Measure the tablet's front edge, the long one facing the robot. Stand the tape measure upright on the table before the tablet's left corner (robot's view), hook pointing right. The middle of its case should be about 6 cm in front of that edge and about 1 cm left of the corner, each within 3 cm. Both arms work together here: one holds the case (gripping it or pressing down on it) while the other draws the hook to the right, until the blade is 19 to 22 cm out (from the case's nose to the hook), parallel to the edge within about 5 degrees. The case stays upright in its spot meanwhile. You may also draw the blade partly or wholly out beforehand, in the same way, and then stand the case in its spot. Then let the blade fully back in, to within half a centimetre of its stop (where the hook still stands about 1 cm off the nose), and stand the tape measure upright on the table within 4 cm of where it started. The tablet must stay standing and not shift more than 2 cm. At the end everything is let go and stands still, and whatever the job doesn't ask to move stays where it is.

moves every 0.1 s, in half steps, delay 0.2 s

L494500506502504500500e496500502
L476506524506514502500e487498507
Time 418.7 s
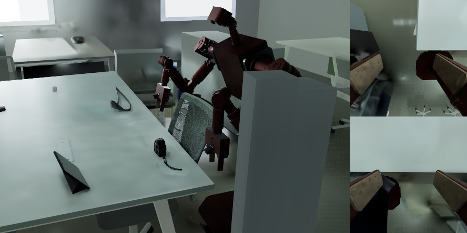C519 R475680799480598492467501595074e521665835 L541676602499600500468500595074e587657598

L450510546508528505500e475494510
L428510569511542507500e463488515
L413508589513552509500e450484520
L403506609515558511500e444478526
L398504622517564513500e440474529
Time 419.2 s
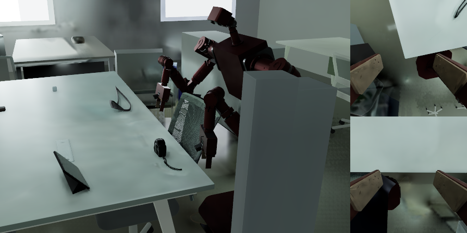C519 R475680799480598492467501595074e521665835 L529677613495600506492493599074e581655600

L399502632517566515500e437470533
L405498639515564519500e437466537
L411496639513564519500e437462539
L417494636513560519500e439458539
L426492629510554521500e445456538
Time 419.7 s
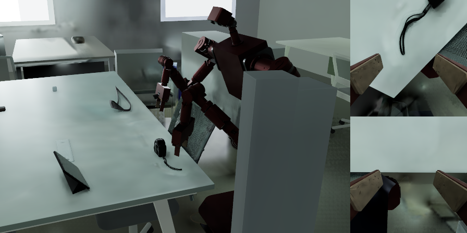C519 R475680799480598492467501595074e521665835 L502677646490597524552485584074e565647608

L435494615508550523500e453458538
L442494600506544521500e459462537
L451494584505536518500e465464533
L461494567503528516500e472470528
L472498548501520510500e480478521
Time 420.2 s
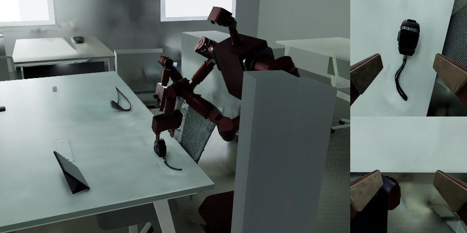C519 R475680799480598492467501595074e521665835 L484675676486592536586494550074e552636617

L484500529502510506500e489488513
L495502512e498498506
L502504504
L502504504
L502504502
